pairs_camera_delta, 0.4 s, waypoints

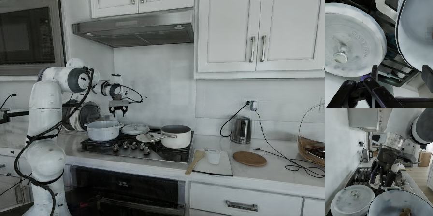R -349 63 1347, -7 86 51, -97 6 -23, 67. Camera 476, -1 -99 -16

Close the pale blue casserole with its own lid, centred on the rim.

position x=+115 y=-32 z=+98 rotation rx=+3.3 ry=+23.3 rz=+4.9 grip=-1
